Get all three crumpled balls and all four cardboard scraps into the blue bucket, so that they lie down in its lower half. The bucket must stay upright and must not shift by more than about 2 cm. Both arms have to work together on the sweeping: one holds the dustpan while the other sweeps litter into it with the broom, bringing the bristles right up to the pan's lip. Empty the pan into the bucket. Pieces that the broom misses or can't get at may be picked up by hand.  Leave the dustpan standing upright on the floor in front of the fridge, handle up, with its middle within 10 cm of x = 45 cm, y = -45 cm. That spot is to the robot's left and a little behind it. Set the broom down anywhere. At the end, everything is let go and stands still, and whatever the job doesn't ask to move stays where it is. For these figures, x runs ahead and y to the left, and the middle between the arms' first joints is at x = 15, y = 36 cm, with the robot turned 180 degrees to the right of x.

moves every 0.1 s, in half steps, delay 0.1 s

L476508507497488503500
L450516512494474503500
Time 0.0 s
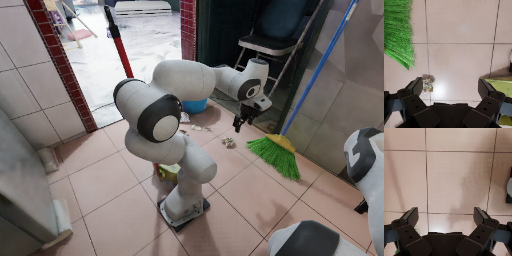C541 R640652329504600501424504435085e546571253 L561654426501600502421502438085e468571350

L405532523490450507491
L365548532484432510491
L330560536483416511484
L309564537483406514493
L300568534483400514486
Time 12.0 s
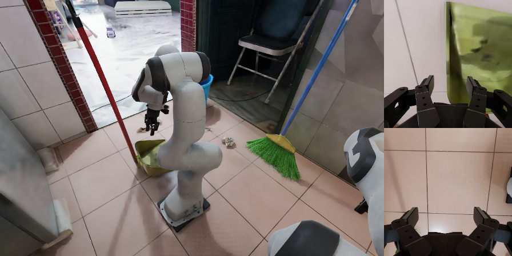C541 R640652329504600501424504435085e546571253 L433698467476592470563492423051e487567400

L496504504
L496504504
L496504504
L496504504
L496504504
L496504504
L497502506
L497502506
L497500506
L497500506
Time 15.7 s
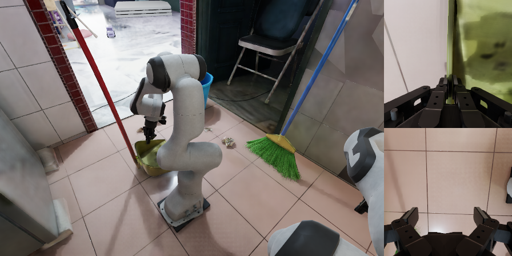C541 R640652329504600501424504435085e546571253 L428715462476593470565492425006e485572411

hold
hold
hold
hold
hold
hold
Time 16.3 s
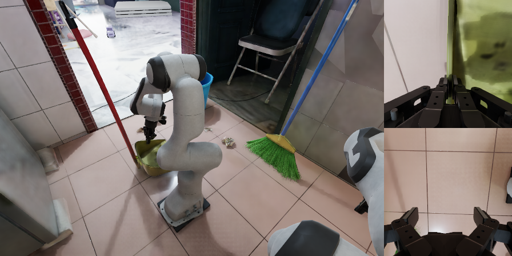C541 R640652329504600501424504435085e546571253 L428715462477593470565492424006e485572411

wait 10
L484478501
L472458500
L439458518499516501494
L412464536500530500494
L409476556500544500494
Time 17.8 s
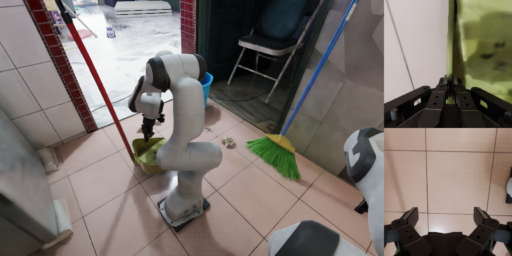C541 R640652329504600501424504435085e546571253 L423710465475593472560492420006e484572410

L412488567500550503494
L432504567499548504494
L450518563497542506494
L457534545497530506494
L457546531497518506494
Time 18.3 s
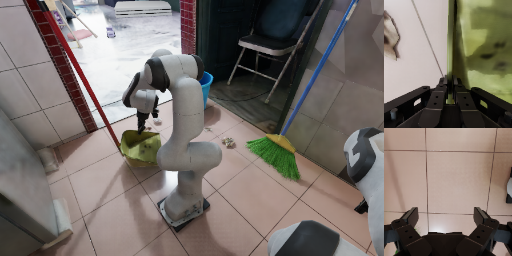C541 R640652329504600501424504435085e546571253 L413706476470593480537492407006e483573412

L455552517497510506494
L453556510499506504494
L462544507499504504494
L470534507
L480522508500504503537
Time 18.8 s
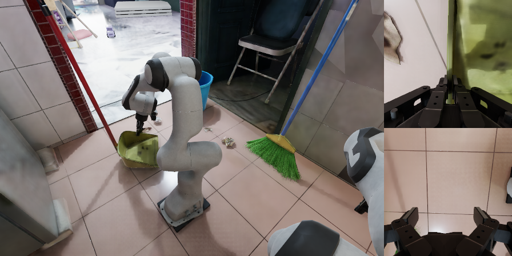C541 R640652329504600501424504435085e546571253 L409712477469593480534491406006e481577417

L484516510501504504537
L486514508503504503537
L487516504503502503525
L487518501500502503512
L490518499
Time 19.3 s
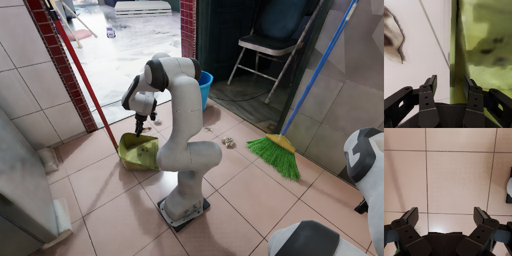C541 R640652329504600501424504435085e546571253 L408712478468593481533492406043e481578419

L494514500
L497508503
L500502503
L500498503
L501496501
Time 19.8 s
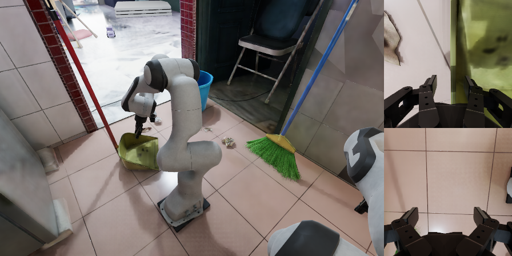C541 R640652329504600501424504435085e546571253 L407714478467592481531491405043e480579420

L501496499
L501496499
L503498497
L503498497
L503498497
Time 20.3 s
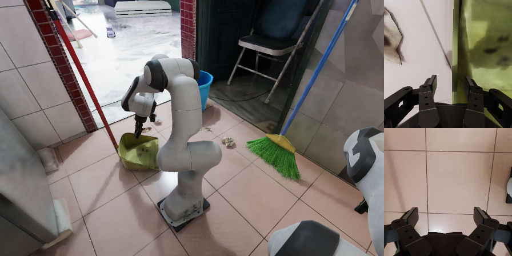C541 R640652329504600501424504435085e546571253 L407714478467592481533492406043e480579420

L503498497
L503498497
L503498497
L503498497
L503498497
L503498497
L503498497
L503498497
L503498497
L503498497
L503498497
L503498497
L503498497
L503498497
L503498497
L501498499
L501496499
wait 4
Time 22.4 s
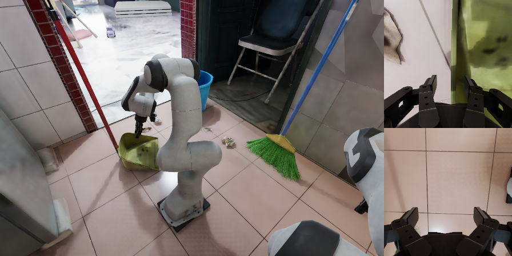C541 R640652329504600501424504435085e546571253 L407713478467592481533492406043e480578419

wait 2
L508478506
L517454511
L530414530501500499500
L538380547
L529374592514500477535
L519384633526498458535
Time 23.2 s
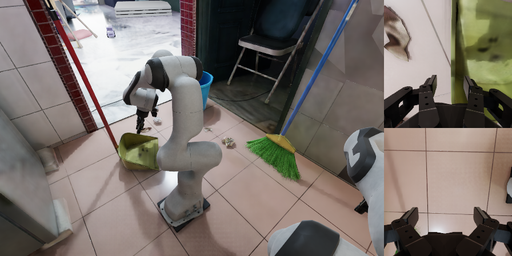C541 R640652329504600501424504435085e546571253 L412700482468593481533492406043e482575415

L498442646531500446540
L474500641531502446528
L464550609523502458516
L463580585516502468500
L474576562510504479500
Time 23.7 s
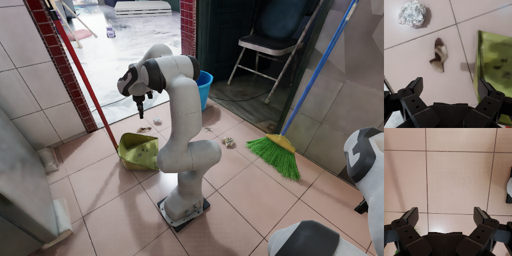C541 R640652329504600501424504435085e546571253 L412692501495600498534499406085e479576415

L486554548506504486500
L491530540506504492500
L493512535507504493500
L493506530507504493500
L491508525507502493500
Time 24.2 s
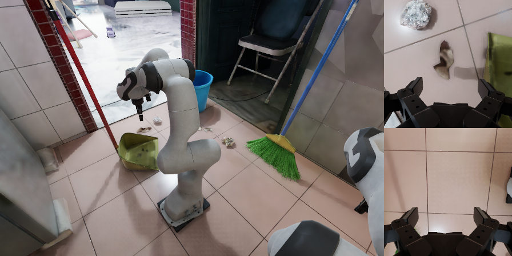C541 R640652329504600501424504435085e546571253 L411697505499600498533499406085e475581421

L491512520504502493500
L493514513
L494514508
L499508504
hold
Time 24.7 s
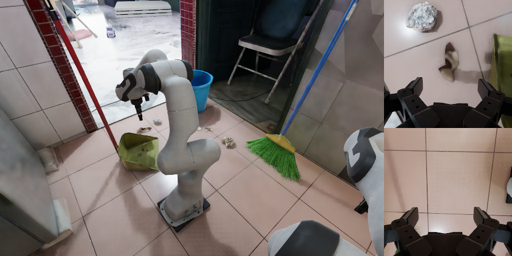C541 R640652329504600501424504435085e546571253 L410699507502600500532500405085e473582422

L504496499
L503492497
L503494497
L504494496
L503494494
L503494494
L503494494
L503496494
L503496494
L503498494
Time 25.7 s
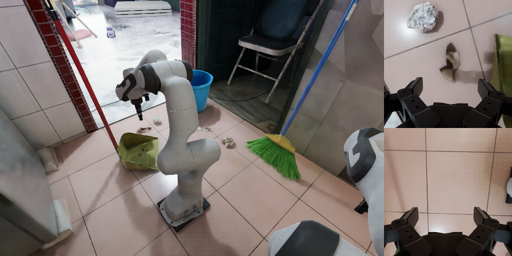C541 R640652329504600501424504435085e546571253 L410699508502600500532500405085e473583422

L503500494
L503502494
L501502496
hold
hold
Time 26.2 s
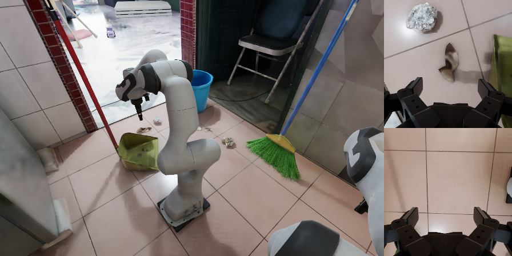C541 R640652329504600501424504435085e546571253 L410699507502600500532499405085e473582422

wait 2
L504524501501502501500
L508548503500506503500
L513590504500510503492
L517624509500512503492
L515642513500514503489
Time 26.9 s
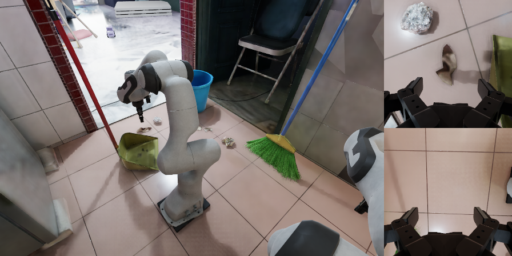C541 R640652329504600501424504435085e546571253 L413705506501600500530499405077e473584424

L515648516500514503500
L508626517501510501500
L501598518501506501500
L496564518
L491538520
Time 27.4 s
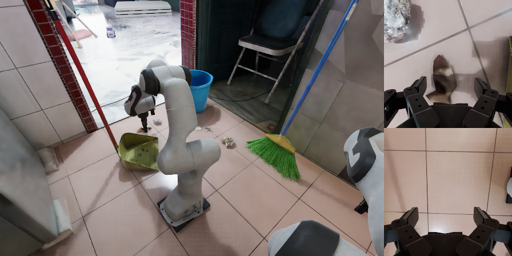C541 R640652329504600501424504435085e546571253 L416726505500600498525498403073e472591431

L490524521
L490520524
L491518523504502499494
L491516523504502499494
L491516523504502499481
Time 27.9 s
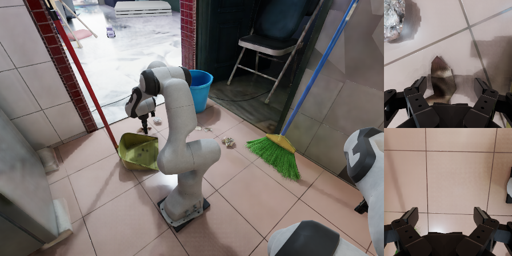C541 R640652329504600501424504435085e546571253 L416727505500600499525499403067e471592432

L491514523504502499486
L490514521503502500460
L491514520501502499460
L491514520501502499460
L493516518501502499463
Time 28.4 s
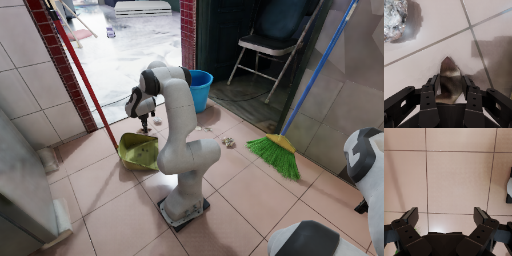C541 R640652329504600501424504435085e546571253 L415726506499600500525500403022e471593432

L496520513500502497478
L496522507500502497487
L497522503
L497520503
L497518503
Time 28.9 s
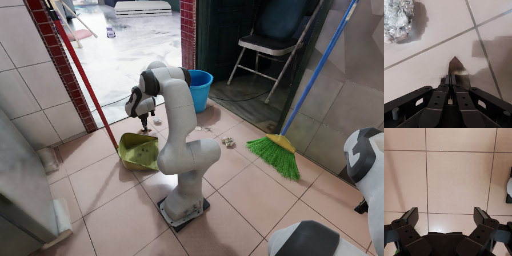C541 R640652329504600501424504435085e546571253 L415727507500600500524500403001e471593432

L499516501
L499516501
L499516501
L499516501
L499516501
L499516501
L499516501
L499516501
L499516501
L499516501
L499516501
L499516501
L497492500
L496468499
L487454493499516499532
L479440484499532499532
L473434476500542500540
L469432469499546501540
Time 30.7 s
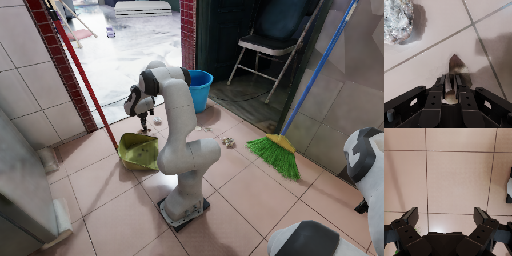C541 R640652329504600501424504435085e546571253 L413723508500600501512501401027e470592431

L475440469499538501540
L485450470496532501533
L497464475496520501521
L504474479496512501508
L507480482496508501500
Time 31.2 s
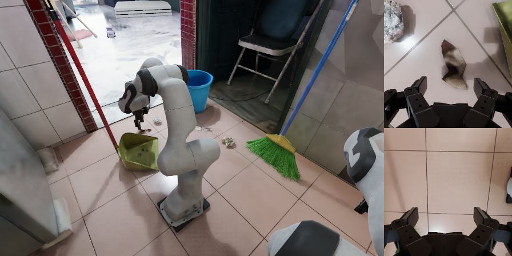C541 R640652329504600501424504435085e546571253 L408717506501600502495502400073e469589427

L507482482496506501500
L506482480
L503482480
L504482482
L503486486
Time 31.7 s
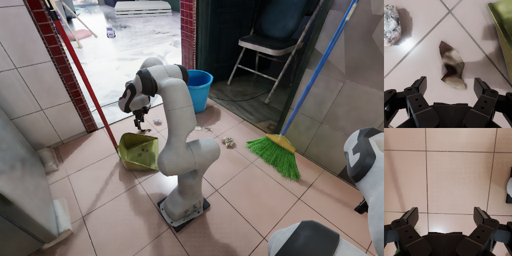C541 R640652329504600501424504435085e546571253 L409716504500600500492500400073e469588427

L503490492
L503496497
hold
L500506503
L500506503
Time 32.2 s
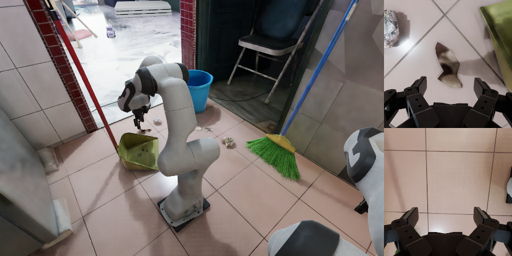C541 R640652329504600501424504435085e546571253 L409714503500600500491500400073e469586425

L497506503
L496504504
L496504504
L496504504
L496504504
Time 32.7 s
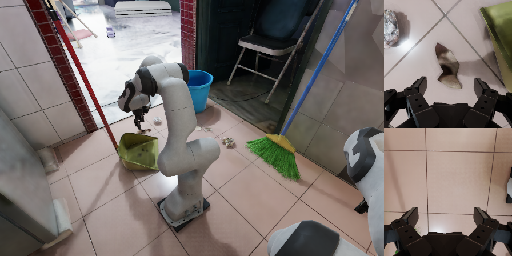C541 R640652329504600501424504435085e546571253 L410714503500600500492500400073e469586425

L496504504
L497504506
L496504504
L497504506
L497504506
L497502506
L497500506
L497500506
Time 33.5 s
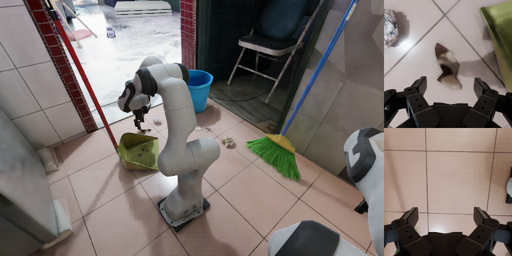C541 R640652329504600501424504435085e546571253 L409715503500600499492499400073e469587425

hold
hold
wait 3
L500516500500508500500
L500534500500516500500
L499556501500522500500
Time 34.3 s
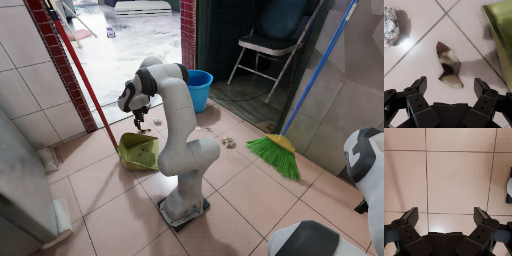C541 R640652329504600501424504435085e546571253 L409716503500600500491500400073e468588426

L499572501501528499500
L499570501501524499500
L496558501500516497500
L496538501501510496500
L494520503503508497500
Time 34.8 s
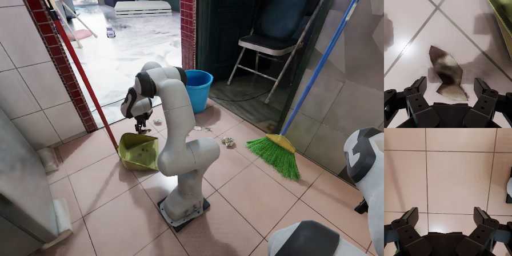C541 R640652329504600501424504435085e546571253 L410728503499600498483498402073e467593430

L494508503503508497500
L494504503503508497500
L496500501504506496494
L496498501504506496494
L497496500504506496481
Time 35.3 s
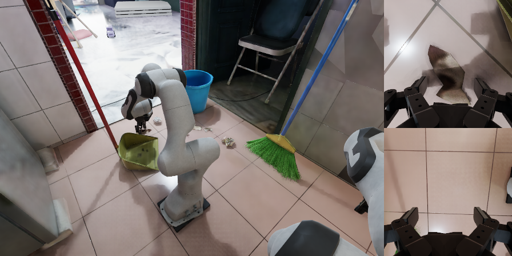C541 R640652329504600501424504435085e546571253 L409729504498600499482499402067e466595431

L497496500501506496487
L499496499501506496460
L497500491501506496460
L499502490500506494460
L497502486500506494460
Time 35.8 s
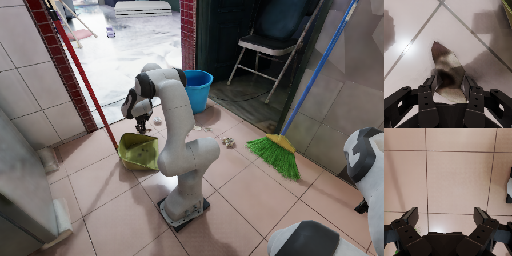C541 R640652329504600501424504435085e546571253 L409728506498600500482500402039e466594431

L497504483499506496461
L497504483499504496461
L499504484499504496461
L500504483
L500504483
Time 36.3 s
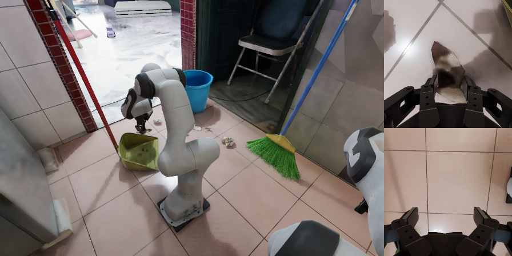C541 R640652329504600501424504435085e546571253 L409728506498600501480500402039e466594431

L500504483
L500504483
L500504483
L500504483
L500504483
L502504484
L502504484
L502504484
L502504484
L502504484
L509480492500494494490
L518456499501486493490
L537410512504472490490
L554366529506460489490
L572322544510450487490
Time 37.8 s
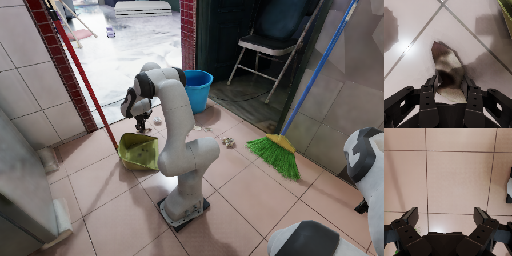C541 R640652329504600501424504435085e546571253 L410723506500600501488501401039e468591428

L586296553511444486490
L593288554511440486490
L593290552511438486490
L596302554511438486490
L599312557511436486490
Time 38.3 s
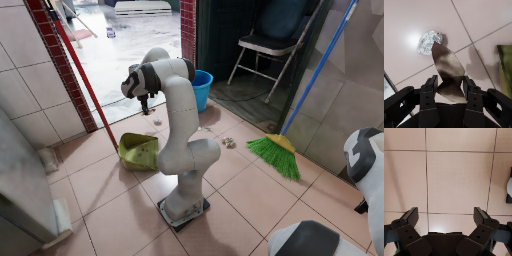C541 R640652329504600501424504435085e546571253 L423687517504600508523507403039e477579419

L611328567513434485490
L621340577511434483490
L637360590513434482490
L646376597513434482490
L656400607511434483490
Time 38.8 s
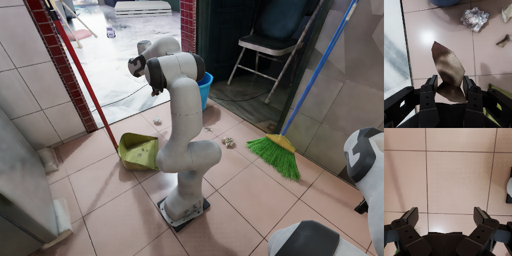C541 R640652329504600501424504435085e546571253 L443659532505598518560511421039e485574413

L661416611510434482490
L666438617510436482490
L662454624509438483490
L660470631509440486490
L659478635510440487490
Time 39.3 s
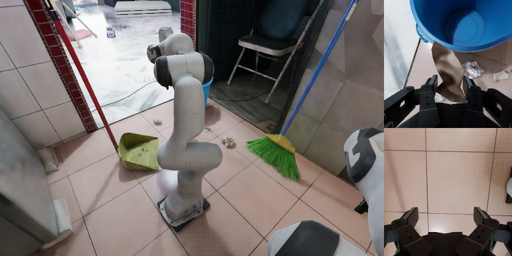C541 R640652329504600501424504435085e546571253 L473646552506596527587508452039e493577419

L655498640510436490490
L649514640510432490490
L615572617504450496490
L581622594497470500490
L539664565491486503490
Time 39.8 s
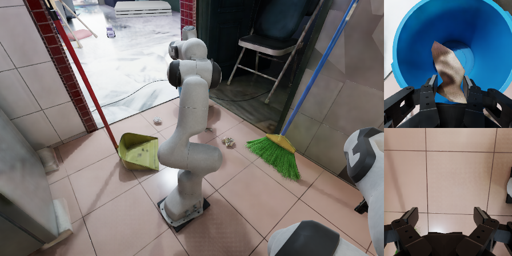C541 R640652329504600501424504435085e546571253 L500654572503595530598503483039e501589433

L510684547489492503490
L500686534490494501490
L501680527492496500490
L507658524494496497490
L513640524496496496490
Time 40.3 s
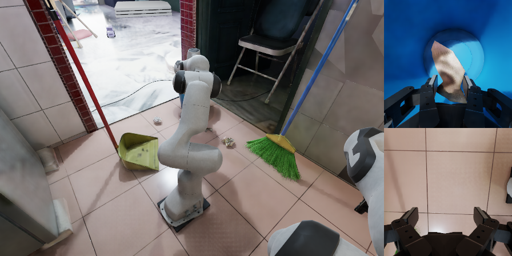C541 R640652329504600501424504435085e546571253 L499693575498598520599505484039e504606445

L517600526499496493490
L520570526500496492490
L520528526503496492532
L518500524504496493532
L520484520506496492532
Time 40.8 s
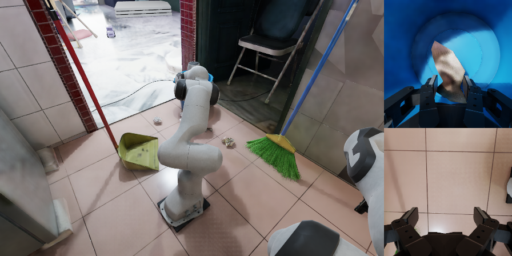C541 R640652329504600501424504435085e546571253 L498710576497599516599506484046e504617450

L520480517504496493525
L520482514503496492512
L520484511503496492500
L517488509501496493500
L511494503
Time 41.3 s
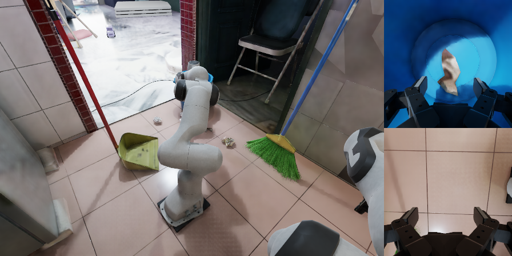C541 R640652329504600501424504435085e546571253 L500708578499598518599503485071e504618450

L506500500
hold
hold
hold
hold
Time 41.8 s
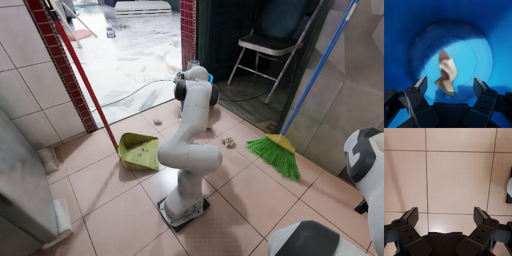C541 R640652329504600501424504435085e546571253 L501708578500598518599502486071e503618450

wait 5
L500474497503500500500
L501450496
L501402493508500500500
L501362487510500501500
L500324477511500500500
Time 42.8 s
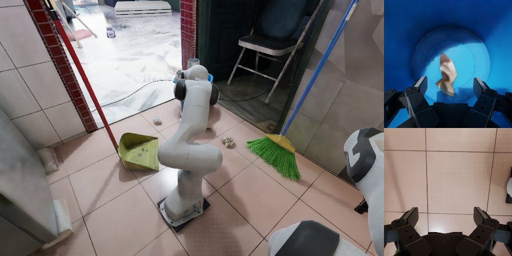C541 R640652329504600501424504435085e546571253 L501699581501598522599502486071e503614449

L500304463510500501500
L496298453510500501500
L495302449510500504500
L459334428504494504500
L424364409500488503500
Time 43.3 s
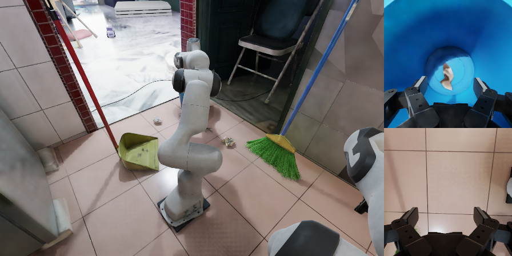C541 R640652329504600501424504435085e546571253 L501661580503595531599501487071e502598440

L379436389489480503506
L349492373482474501506
L335540367477470500509
L335564367477470497500
L344582370477470497508
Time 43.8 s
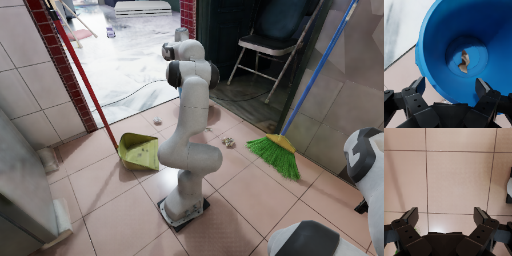C541 R640652329504600501424504435085e546571253 L475655564499597524600501502080e497587431

L354588375476470496505
L368600383477470494500
L378610390479468493500
L390626403479468493500
L397640413480468494500
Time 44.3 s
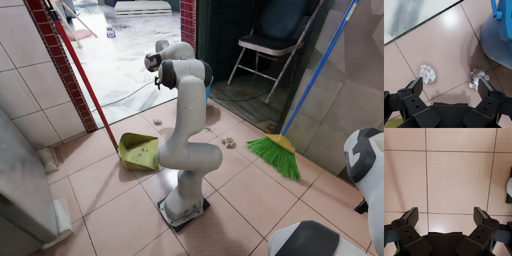C541 R640652329504600501424504435085e546571253 L448673545498600509598500521085e491586431

L413640432482472496500
L424634446486476497500
L444606463490480499500
L455578474493484501500
L473542484497490503500
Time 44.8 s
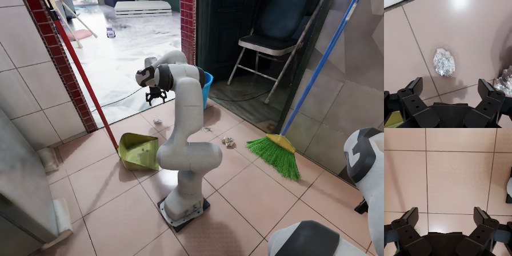C541 R640652329504600501424504435085e546571253 L434698534502600497594500535085e486592436

L484514496500494503500
L490498501
L493494501
L493496499
L493500496
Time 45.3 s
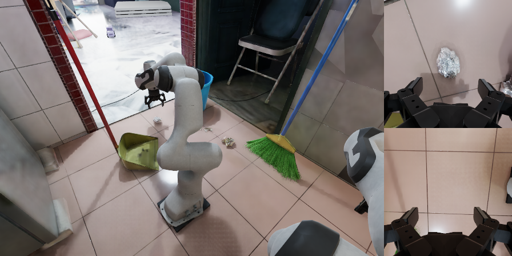C541 R640652329504600501424504435085e546571253 L433698534501600497593500536085e485594437

L493500496
L496502496
hold
L503502497
L504504496
